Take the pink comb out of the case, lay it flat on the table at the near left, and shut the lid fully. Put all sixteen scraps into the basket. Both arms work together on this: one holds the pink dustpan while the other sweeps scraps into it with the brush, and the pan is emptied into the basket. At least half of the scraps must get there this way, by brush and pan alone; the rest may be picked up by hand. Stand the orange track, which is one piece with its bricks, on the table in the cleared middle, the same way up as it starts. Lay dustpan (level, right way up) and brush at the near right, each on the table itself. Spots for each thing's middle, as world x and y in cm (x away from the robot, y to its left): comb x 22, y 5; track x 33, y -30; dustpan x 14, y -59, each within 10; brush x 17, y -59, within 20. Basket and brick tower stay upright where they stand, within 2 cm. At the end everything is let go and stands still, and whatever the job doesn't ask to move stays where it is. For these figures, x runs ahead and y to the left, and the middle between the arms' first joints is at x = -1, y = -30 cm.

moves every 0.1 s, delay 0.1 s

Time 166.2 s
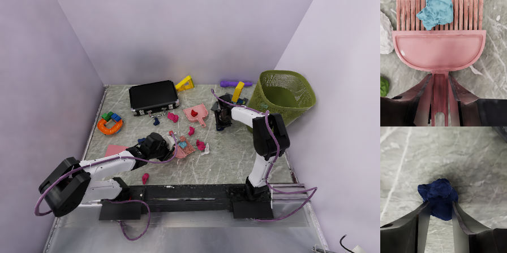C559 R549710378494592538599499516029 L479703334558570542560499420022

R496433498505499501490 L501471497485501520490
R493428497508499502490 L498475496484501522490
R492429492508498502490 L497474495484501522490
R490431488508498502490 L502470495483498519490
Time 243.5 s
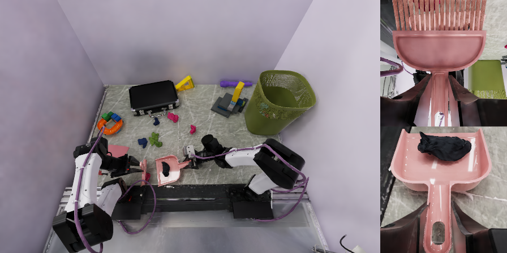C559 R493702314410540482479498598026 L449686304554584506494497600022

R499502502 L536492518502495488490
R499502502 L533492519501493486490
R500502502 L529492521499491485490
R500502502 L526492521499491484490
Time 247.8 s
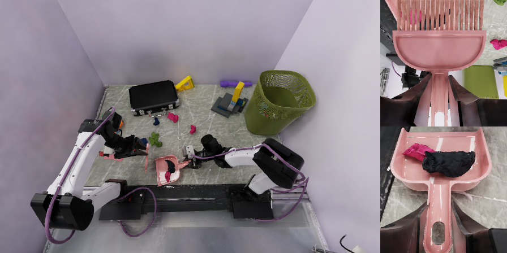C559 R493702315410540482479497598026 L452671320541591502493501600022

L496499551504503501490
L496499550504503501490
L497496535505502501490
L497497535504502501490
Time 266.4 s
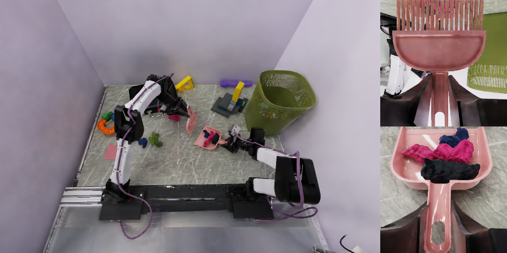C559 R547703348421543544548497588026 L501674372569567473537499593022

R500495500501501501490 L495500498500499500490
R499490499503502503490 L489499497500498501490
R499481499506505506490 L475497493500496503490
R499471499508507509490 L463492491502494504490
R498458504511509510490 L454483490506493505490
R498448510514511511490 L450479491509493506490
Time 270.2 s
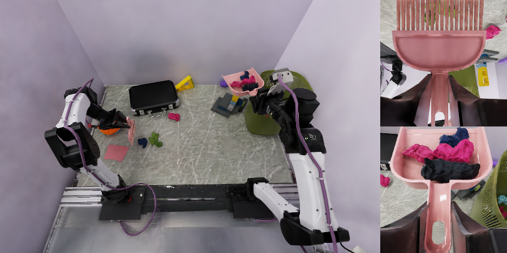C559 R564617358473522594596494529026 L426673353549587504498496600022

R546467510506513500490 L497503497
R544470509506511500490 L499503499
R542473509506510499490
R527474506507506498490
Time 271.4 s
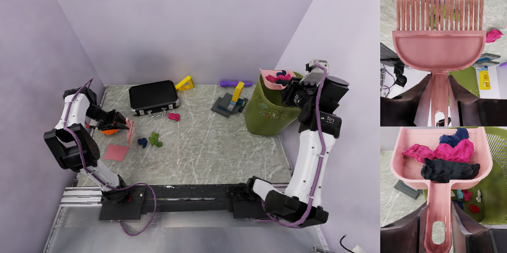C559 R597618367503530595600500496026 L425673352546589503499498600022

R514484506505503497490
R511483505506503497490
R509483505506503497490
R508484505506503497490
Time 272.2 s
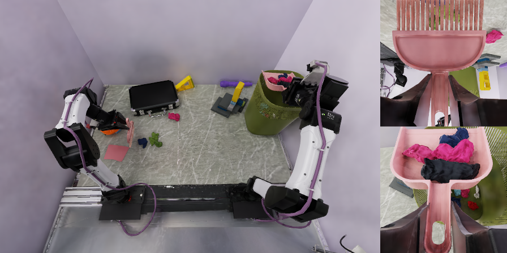C559 R600621369505534594600502494026 L425674352547588502499498600022

R509486504508511522490
R508485504510517541490
R505483504512520555490
R501482505514522565490
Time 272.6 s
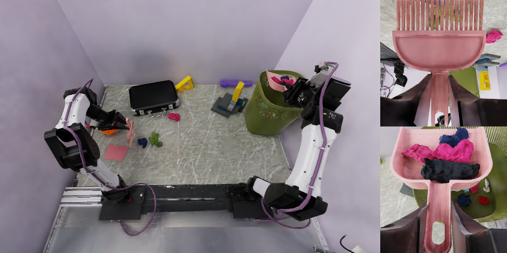C559 R602622368509535593595524482026 L425674352547588502499498600022

R499482506515523571490
R498481507516523573490
R498477507517524573490
R498473506518524572490
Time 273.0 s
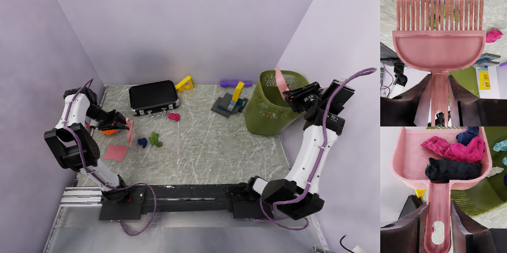C559 R603626369510538592552577463026 L425674352547588502499498600022

R498468504519525572490
R498465502519523563490
R499463500518521554490
R501464500516514535490
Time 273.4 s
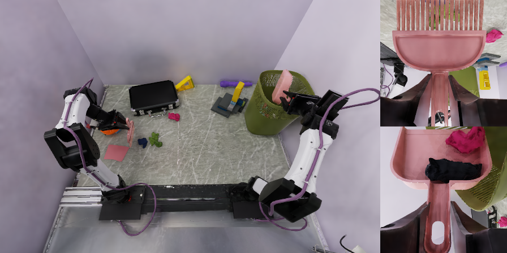C559 R602627370509539592481591463026 L425674352547588502499498600022

R502467501514509519490
R502470501512504507490
R501473500510502501490
R500474500509501498490
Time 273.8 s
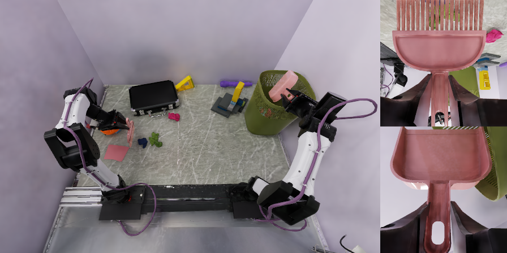C559 R602625370509537592456585470026 L425674352547588502499498600022

R500475499509500497490
R500477499508500496490
R499480499507500496490
R500486499504500497490
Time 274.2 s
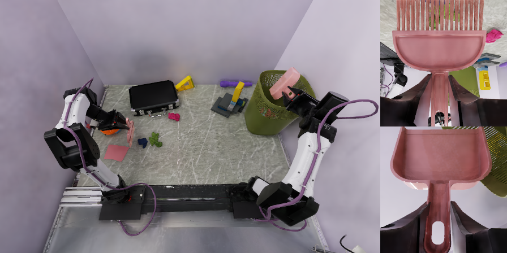C559 R602621370510533594455586475026 L425674352547588502499498600022

R501492500502500498490
R501496500
R501497500
R501498500
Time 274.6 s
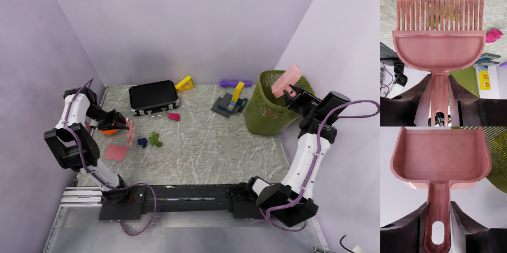C559 R602619370510530595457587477026 L425674352547588502499498600022

hold
R501502501
R501503501
R501503501
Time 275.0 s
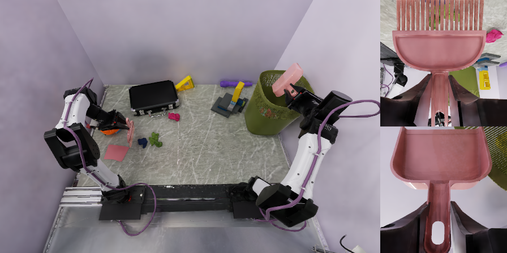C559 R602618370510529595457588478026 L425674352547588502499498600022

R501504501
R501504501
R500504501
R500503501
R500502500
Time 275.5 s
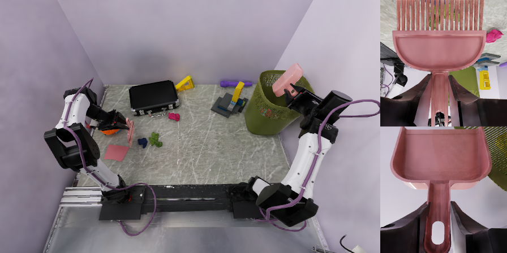C559 R602618370510529595457588478026 L425674352547588502499498600022

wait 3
R499501500498496488490
R499501500497493475490
R500501500495487456490
R500502499493483442490
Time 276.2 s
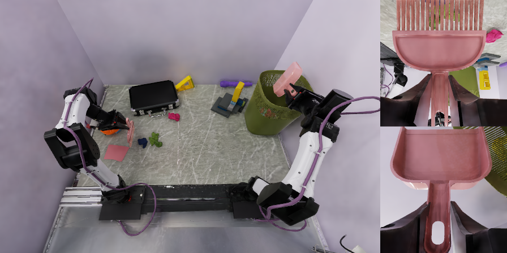C559 R602618370510529595469592475026 L425674352547588502499498600022

R500504499492480432490
R500506498491479427490
R499508498490479424490
R500509499490479423490
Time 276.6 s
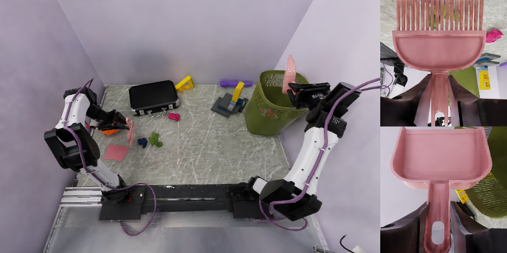C559 R603616370510527596532590471026 L425674352547588502499498600022

R501509499491482431490
R504509499491485439490
R495498498494491458490
R483485497496494474490
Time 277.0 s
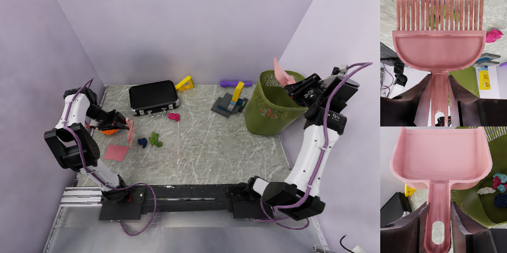C559 R601617370507527596583551479026 L425674352547588502499498600022

R469483496499492485490
R462490496500490490490
R462502495500490493490
R459508493500488494490
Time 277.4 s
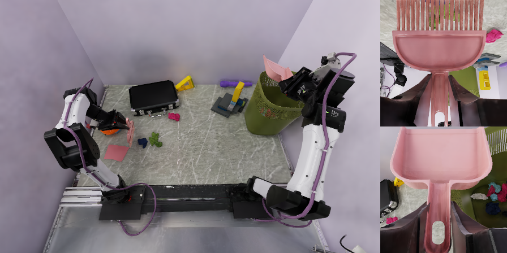C559 R591611370499526597593536491026 L425674352547588502499498600022

R457510492502486494490
R462512493502487494490
R463516496503486494490
R462517499505484493490
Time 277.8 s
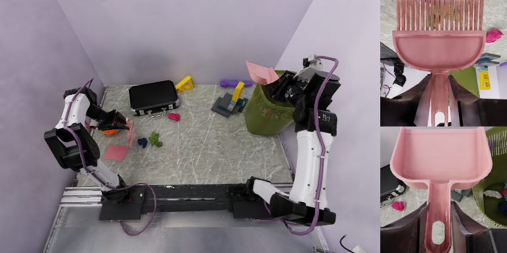C559 R578613368486526595595531506026 L425674352547588502499498600022

R467515500506485494490
R464516499507483494490
R464516499508482494490
R466515499508483495490
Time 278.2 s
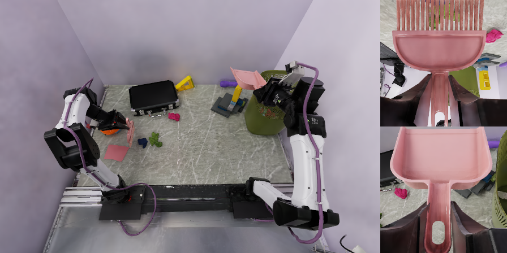C559 R568620367472526592594526521026 L425674352547588502499498600022

R465518499508482495490
R465520499509481495490
R468519499509483495490
R466522498509481495490
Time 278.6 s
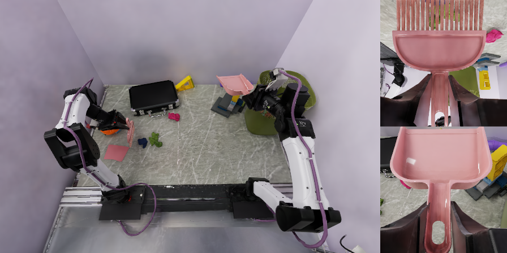C559 R558628367458526587590521538026 L425674352547588502499498600022

R466523498509481495490
R468522497509482495490
R467525496509481495490
R467526497509480495490
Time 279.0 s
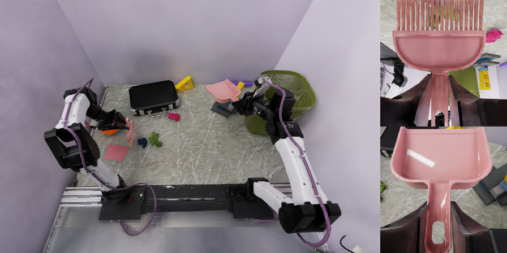C559 R549636366445525579583515553026 L425674352547588502499498600022

R469526498509481496490
R468530498508480496490
R467534498507480496490
R468532498506481496490
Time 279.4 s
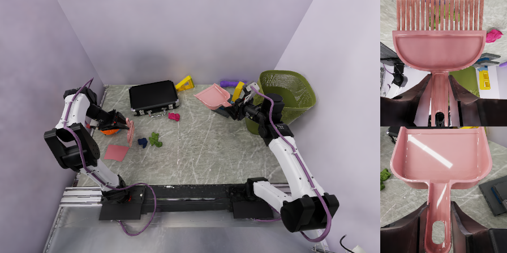C559 R541644365432524570573509568026 L425674352547588502499498600022

R467533497506480496490
R466534496507480495490
R469532495507481496490
R468536493506480496490
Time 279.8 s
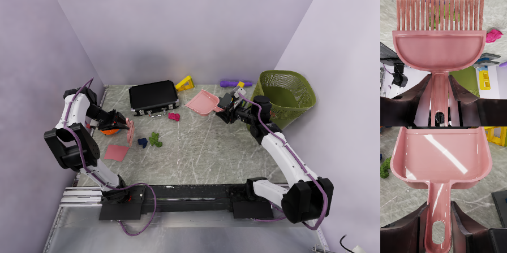C559 R531655365421525555558503582026 L425674352547588502499498600022

R468536493507480496490
R470533493506481496490
R468536491506480496490
R468536491506479496490
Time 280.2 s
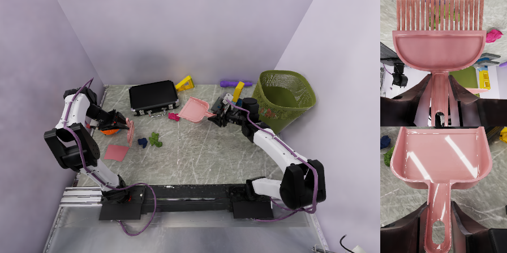C559 R523665365414528542543497590026 L425674352547588502499498600022

R470534491506481496490
R469537489505480496490
R468535489506479496490
R470530490506480497490
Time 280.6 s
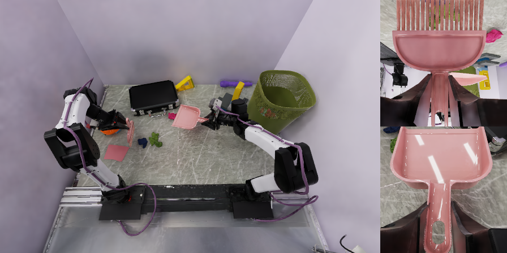C559 R516675364409531529529493596026 L425674352547588502499498600022

R469529491506479497490
R468526493507479497490
R473518493507482499490
R477520490504484498490
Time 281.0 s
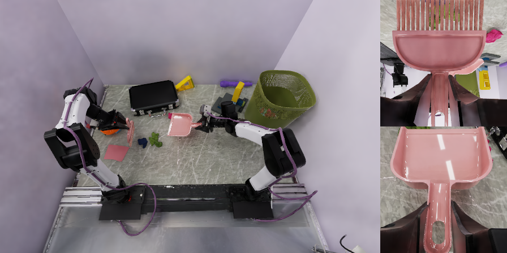C559 R508685364407535514511489599026 L425674352547588502499498600022

R481522487501485498490
R486520487499489497490
R491521484496492497490
R499522479493495496490
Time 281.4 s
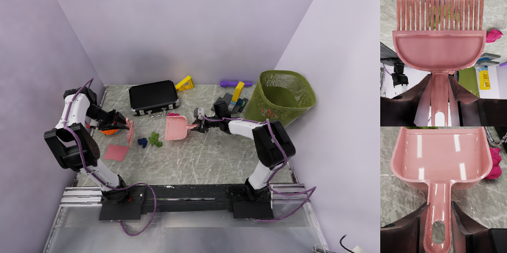C559 R503691364407537506500484599026 L425674352547588502499498600022

R502521479491497496490
R503523479490498496490
R504525478489498496490
R504525478489498496490
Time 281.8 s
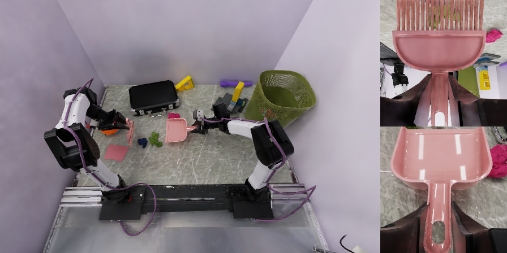C559 R503693363408538504498485599026 L425674352547588502499498600022

R505525477489499495490
R505524478490499495490
R505524477490499495490
R505525478490499495490
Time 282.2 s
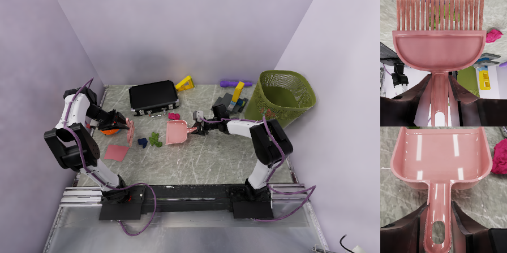C559 R503695362408540503498488599026 L425674352547588502499498600022

R505525478490499495490
R505523479490499495490
R505520479491499496490
R504518481492500496490
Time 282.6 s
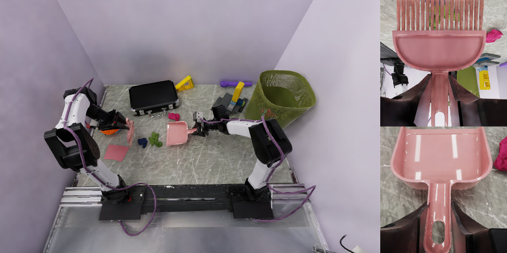C559 R504697361409541502498490599026 L425674352547588502499498600022

R504517481493500497490
R504517482493500497490
R503515483493500497490
R501511487495500497490
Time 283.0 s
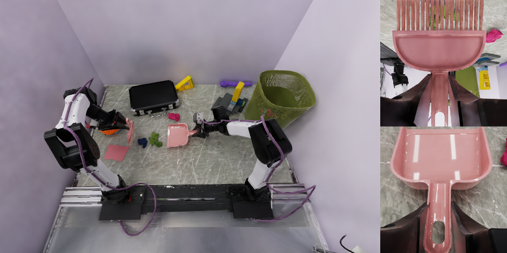C559 R505700358410543500497493600026 L425674352547588502499498600022

R500506492496500498490
R501504495497500499490
R502503497497501499490
R502502498
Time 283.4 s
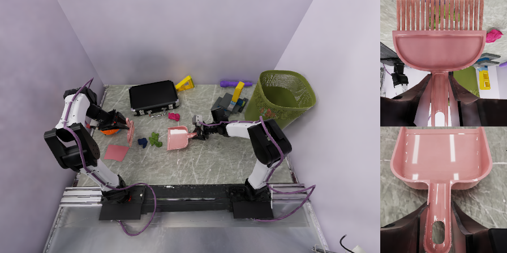C559 R504701357410544499496495600026 L425674352547588502499498600022

hold
hold
hold
hold
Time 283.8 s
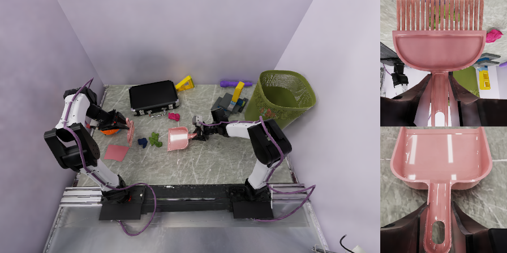C559 R505702356410544499497497600026 L425674352547588502499498600022

hold
L498506500500500498490
R500500501 L495512500500500496490
R500501501 L490525500500500491490
R500502501501499499490 L486537499500500487490
R499502500 L501536499501500487490
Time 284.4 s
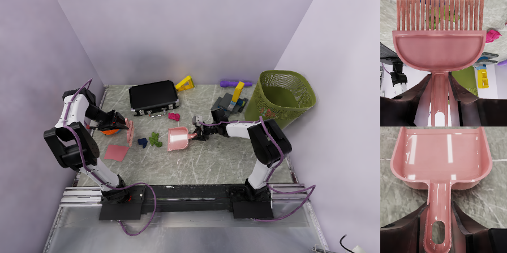C559 R505702356410544499497497600026 L423676353550587503497498600022

L518526501503501490490
L537511504505501494490
R500501502 L547502506506500496490
R500501502 L538497505505498498490
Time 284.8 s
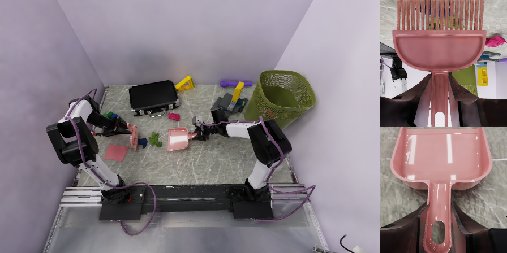C559 R505702356410545499497498600026 L428685352558581501498500600022

R500501502 L536497506504496499490
L536498507502495498490
L530500504501495498490
L535499503501496498490
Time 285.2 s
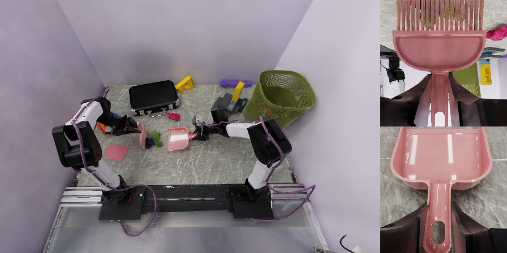C559 R505702356411545498497497600026 L439684353558582503498497600022

L535498504501495498490
L538498504501496498490
L542498504501496497490
L541499504501496497490
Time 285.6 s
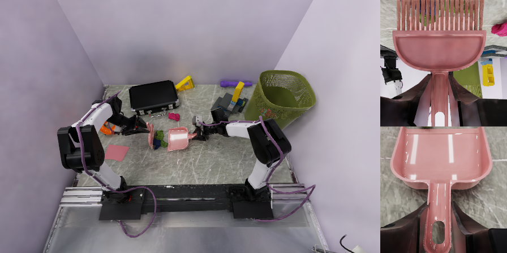C559 R505702356411545498496497600026 L450684354558582503498497600022

R500501500 L539499504501496497490
L538499505500496497490
L537500505500496497490
L536500504500496496490
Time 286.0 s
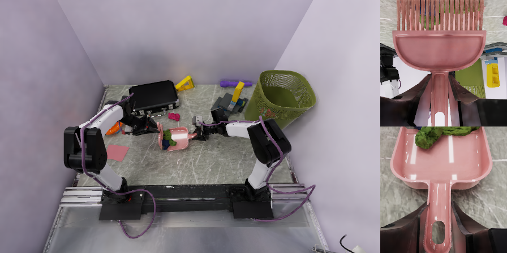C559 R505702356411545498496497600026 L463684354558581502498499600022

L534500504500496496490
L532498504500496495490
L531496504501497494490
L523490506502497494490
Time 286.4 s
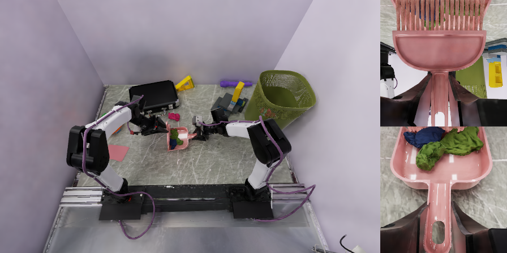C559 R505702356411545498496497600026 L473684355560580502497499600022

L516485507503497494490
L501480506504498495490
L490475504505499497490
L478472503505499498490
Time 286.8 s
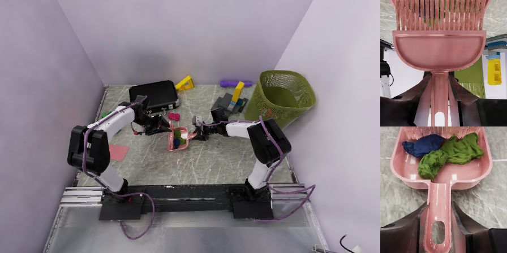C559 R505702356411545498496497600026 L476683355562579503495500600022

L470472501505500500490
L469476498504501500490
L479483495504503500490
L483488492502503500490
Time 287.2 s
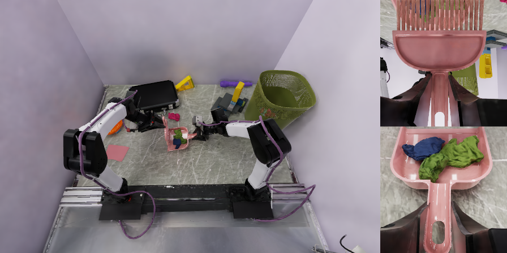C559 R505702356411545498496497600026 L468677357561579507491498600022

L485490492502503500490
L485490494502503500490
L486490497503502500490
L488491497503503500490
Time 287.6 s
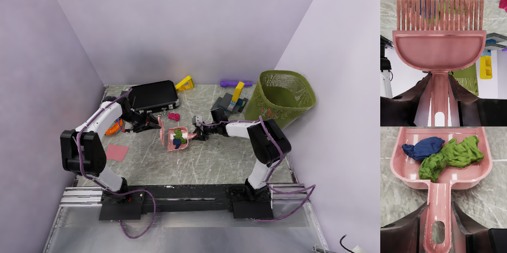C559 R505702356411545498496496600026 L463676356560580505492500600022

L490492497502502500490
L490493497
L490494498502502501490
L491495498
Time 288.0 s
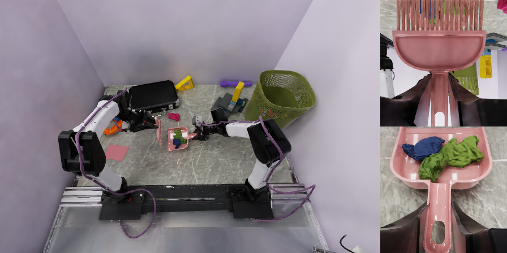C559 R505702356411545498496496600026 L460675355560580504493500600022

L493495499
L495497500
L497498500
L497498501
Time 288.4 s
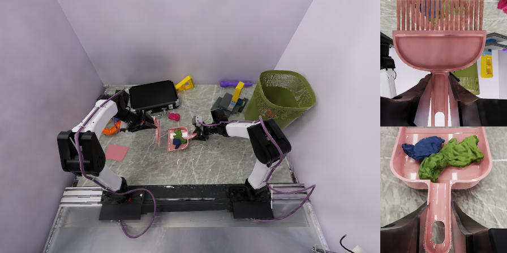C559 R505702356411545498496496600026 L459674354560580503494500600022

L497498501
L497498501
L498498501
L498498501
